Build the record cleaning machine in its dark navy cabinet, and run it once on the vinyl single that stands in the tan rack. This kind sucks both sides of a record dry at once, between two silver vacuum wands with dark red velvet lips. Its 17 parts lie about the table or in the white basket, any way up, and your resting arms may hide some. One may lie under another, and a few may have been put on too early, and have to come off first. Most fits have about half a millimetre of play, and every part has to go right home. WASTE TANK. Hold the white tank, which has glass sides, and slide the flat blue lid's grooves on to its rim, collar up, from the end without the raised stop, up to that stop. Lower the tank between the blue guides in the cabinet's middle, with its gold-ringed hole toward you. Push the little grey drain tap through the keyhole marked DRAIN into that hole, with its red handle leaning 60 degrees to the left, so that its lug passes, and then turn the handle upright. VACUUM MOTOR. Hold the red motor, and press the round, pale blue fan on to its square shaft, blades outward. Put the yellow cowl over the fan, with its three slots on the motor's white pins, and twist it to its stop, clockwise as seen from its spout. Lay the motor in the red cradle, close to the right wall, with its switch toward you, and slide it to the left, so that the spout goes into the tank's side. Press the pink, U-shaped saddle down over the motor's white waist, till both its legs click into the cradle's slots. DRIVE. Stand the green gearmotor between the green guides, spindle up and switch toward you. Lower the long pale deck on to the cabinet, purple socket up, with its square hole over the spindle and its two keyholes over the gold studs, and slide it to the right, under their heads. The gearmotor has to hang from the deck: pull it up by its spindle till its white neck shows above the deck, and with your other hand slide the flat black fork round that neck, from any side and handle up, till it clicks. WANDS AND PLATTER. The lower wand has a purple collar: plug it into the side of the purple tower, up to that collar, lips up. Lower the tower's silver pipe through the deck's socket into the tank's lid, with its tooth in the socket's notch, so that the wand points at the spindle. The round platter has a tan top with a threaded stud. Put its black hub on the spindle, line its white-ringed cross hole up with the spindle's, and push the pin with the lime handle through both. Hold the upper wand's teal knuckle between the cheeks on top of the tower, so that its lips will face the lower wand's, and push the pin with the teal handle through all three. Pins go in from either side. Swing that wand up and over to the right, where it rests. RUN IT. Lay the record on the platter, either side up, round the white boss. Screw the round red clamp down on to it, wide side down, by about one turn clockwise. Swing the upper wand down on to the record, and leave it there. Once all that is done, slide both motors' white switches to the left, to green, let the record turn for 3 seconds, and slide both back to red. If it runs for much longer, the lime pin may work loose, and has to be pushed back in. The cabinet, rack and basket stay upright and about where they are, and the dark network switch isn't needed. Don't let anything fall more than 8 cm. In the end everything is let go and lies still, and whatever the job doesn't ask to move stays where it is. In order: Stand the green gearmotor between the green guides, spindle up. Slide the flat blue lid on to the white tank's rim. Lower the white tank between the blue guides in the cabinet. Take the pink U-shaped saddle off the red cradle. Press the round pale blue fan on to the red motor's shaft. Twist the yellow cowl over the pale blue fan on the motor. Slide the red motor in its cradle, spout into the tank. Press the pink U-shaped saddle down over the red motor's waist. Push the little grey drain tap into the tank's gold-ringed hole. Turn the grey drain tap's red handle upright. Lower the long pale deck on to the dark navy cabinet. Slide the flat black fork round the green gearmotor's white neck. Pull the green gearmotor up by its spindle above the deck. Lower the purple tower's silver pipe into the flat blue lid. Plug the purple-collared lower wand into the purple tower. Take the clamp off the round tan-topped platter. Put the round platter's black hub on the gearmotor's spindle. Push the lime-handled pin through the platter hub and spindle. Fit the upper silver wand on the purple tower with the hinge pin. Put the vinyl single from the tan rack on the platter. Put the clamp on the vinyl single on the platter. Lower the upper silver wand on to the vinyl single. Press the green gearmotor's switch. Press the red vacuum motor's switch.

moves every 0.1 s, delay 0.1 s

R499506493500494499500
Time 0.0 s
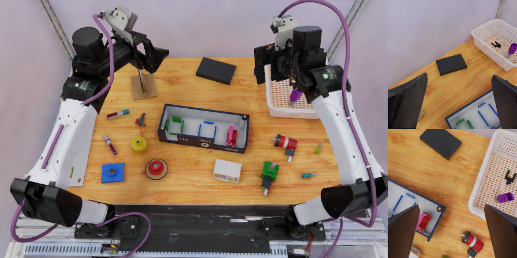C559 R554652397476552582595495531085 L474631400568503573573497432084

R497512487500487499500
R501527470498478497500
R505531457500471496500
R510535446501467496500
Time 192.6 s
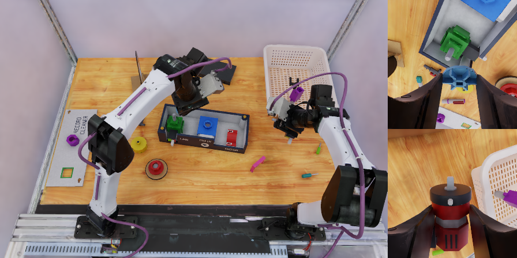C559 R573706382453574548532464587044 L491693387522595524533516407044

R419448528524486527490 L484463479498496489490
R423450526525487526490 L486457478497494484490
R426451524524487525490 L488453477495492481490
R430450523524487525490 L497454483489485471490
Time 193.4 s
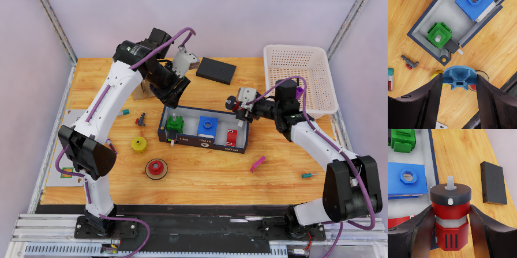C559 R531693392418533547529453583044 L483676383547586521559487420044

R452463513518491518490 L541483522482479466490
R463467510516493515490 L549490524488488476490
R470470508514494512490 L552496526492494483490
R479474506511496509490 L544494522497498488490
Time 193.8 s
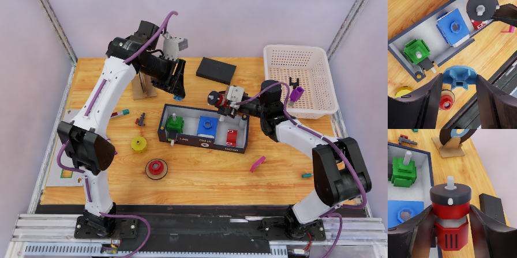C559 R517691395411517542529451582044 L490674390564574521568458440044

R485476504510497507490 L533489513500500490490
R490477504509499505490 L520485504502501492490
R493477503509499504490 L513484502503501493490
R494478503508499503490 L514488503504501493490
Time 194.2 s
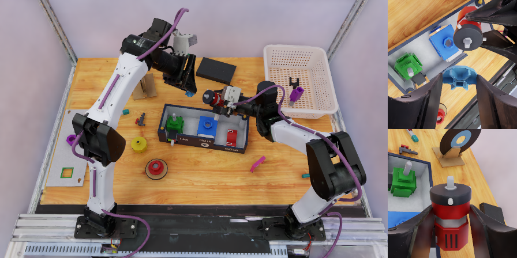C559 R514690395409513540529450582044 L498675395566572520568454443044

R495480503508500503490 L516492505504501494490
R495480503507500502490 L521497506503501494490
R496480503507500502490 L524504505502502495490
R496482503507500502490 L523508503501502496490
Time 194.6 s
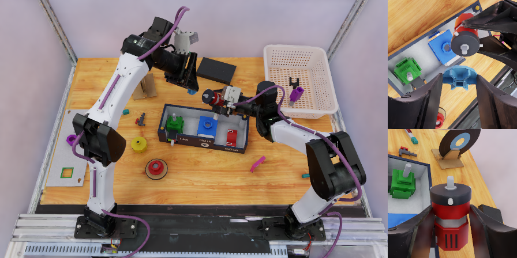C559 R513689395409512540529450581044 L500674396567570522567454442044

R498483504506500502490 L520511502500502497490
R499484504505501502490 L514508501500501497490
R500488503504501501490 L510505502
R500491502 L508502503
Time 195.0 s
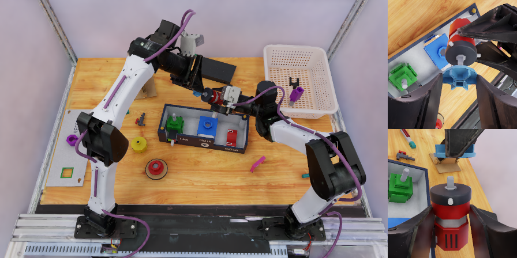C559 R512687395409509539529447580044 L504677396568570521566453441044

R501495501 L507500502
R501497500 L507499501
R501498500 L507499501
R501498500 L506499500
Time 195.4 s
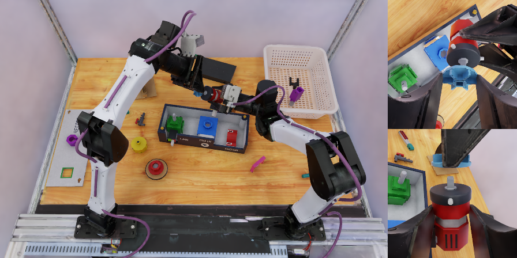C559 R512686396408508539529446579044 L504678396569570521566453442044

R501498500 L505497499
L503496499
L501496498
L500496498
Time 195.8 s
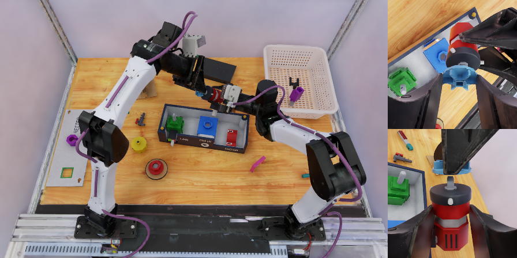C559 R512685396409508540530446578044 L505678397569569522566452441044

L500496498
R500502500 L500496498
R500503500 L499497498
R500503500 L499497498
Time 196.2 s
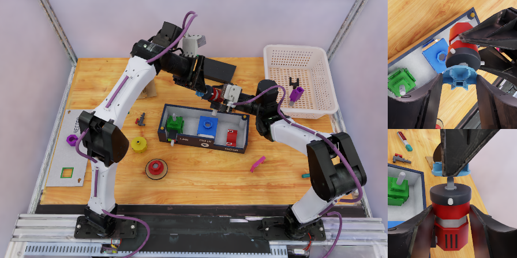C559 R512685396409507540530445578044 L506678397570568521565452441044

R500503500 L499497499
R500503500 L499497499
R500502500 L499498499
L499498499
L499498499
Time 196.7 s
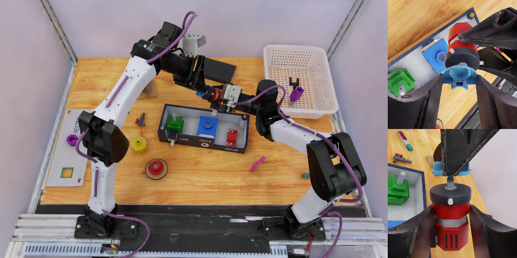C559 R512685396409508540530446578044 L506678397570568521565452441044

L499498499
L499498499
L499498499
L499498499
L499498499
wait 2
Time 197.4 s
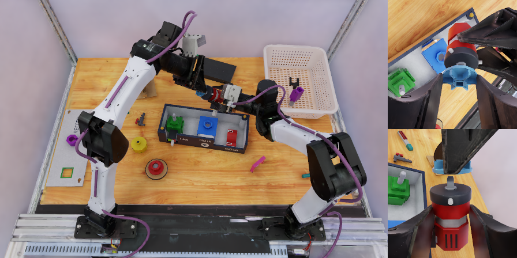C559 R512685396409508540530446579044 L506677396570568521565452441044

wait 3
L501503501498497500490
L503505501496495499490
L503505501496495500490
L502505501498497500490
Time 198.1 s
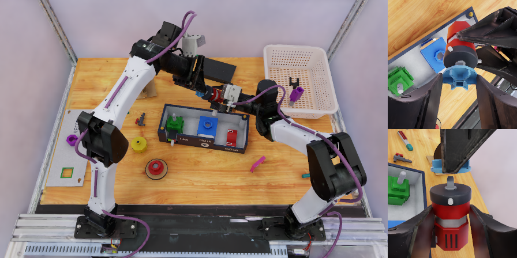C559 R512685396409508540530446579044 L506678396570568521566450443044

L503503503
L504504503
L505505504
L505506504
L505507505
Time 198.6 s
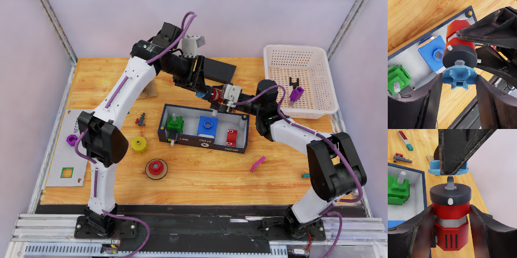C559 R512685396409508540530446579044 L506678395570569520566449445044

L505507505
L505506505
L504506505
L504506505
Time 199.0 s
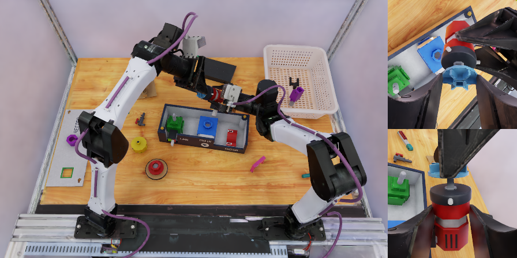C559 R512685396409508540530446579044 L507678395570568520566449445044

L503506505
L503505505
L502505505
L501504504
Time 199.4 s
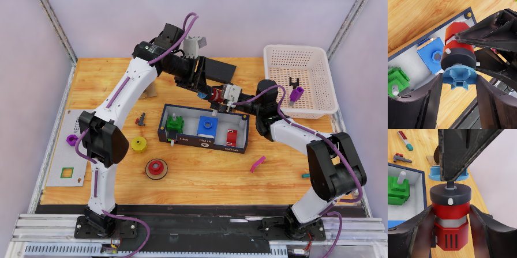C559 R512685396409508540530446579044 L507679396570568521566449445044

L500504503
L500504502
L500503501
L500502500
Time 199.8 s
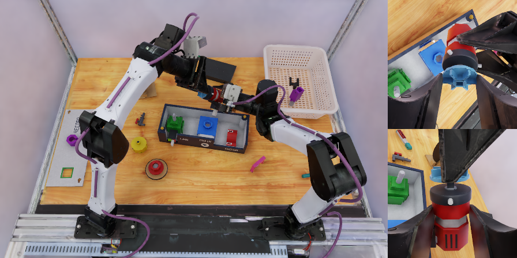C559 R513685396409508541530446578044 L507679397570568522567450445044

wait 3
L502503500
L505505501
L505505501
L507507502499501500490
L509509503
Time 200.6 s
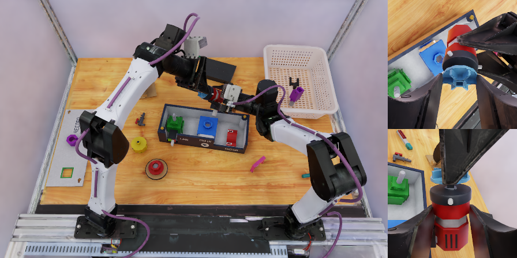C559 R513685396409508541530446579044 L508679397569569522567450445044

L509509503
L508508503
L506506502
L505505502
